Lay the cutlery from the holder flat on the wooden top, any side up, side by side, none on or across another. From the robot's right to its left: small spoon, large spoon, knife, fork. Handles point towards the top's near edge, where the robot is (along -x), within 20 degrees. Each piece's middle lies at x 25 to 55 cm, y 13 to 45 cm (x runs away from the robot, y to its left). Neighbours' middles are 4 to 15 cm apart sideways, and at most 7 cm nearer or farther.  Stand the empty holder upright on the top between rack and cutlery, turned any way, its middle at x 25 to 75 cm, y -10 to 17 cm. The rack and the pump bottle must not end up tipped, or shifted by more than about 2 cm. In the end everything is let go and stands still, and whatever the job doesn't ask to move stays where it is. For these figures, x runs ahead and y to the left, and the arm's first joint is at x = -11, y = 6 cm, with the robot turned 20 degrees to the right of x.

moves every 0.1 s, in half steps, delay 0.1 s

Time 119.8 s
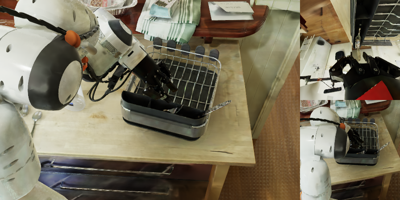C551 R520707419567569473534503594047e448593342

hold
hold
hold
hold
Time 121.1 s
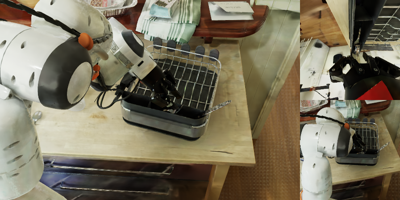C551 R525717419564573477531502595047e452595345

R518516499
R516514500
R517514502
R519514501
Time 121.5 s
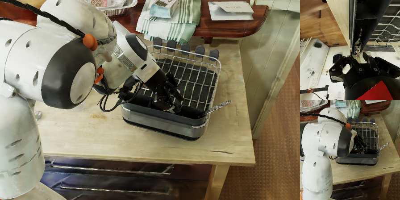C551 R527719418564574477531503595047e453595346

R519516501
R517512502
R513508503
R510504506
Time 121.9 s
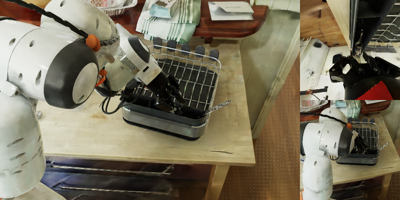C551 R528721417564574477530503595047e454596347

R510500506
R508500506
R508500506
R508500506
R505502505
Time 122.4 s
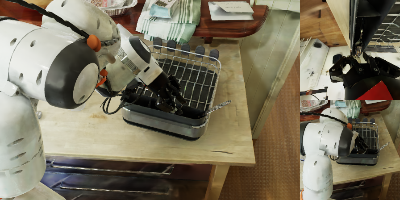C551 R529721417564574477531503595047e454596347

R504502505
R499502504
R497500503
hold
